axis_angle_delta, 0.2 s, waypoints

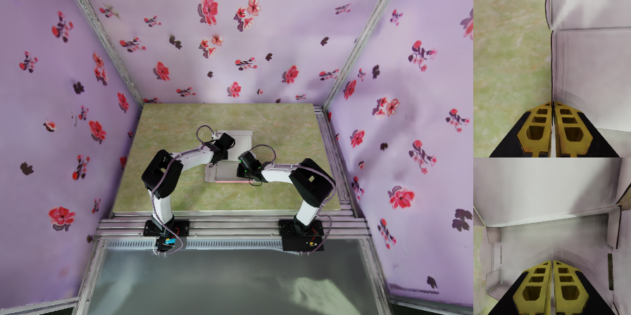R 288 -37 15, 44 35 -83, 0 -92 -39, 0. L 381 87 59, 58 9 -81, 3 -100 -9, 1. Camera -165 -5 951, 50 -1 -87, 0 -100 1

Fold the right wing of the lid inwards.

right position: -0.6 -0.4 -0.8; rotation: -0.54 0.84 0.06 1.8
left position: 0.4 0.0 -0.2; rotation: 0.18 0.98 -0.03 3.6; gripper: 0.0
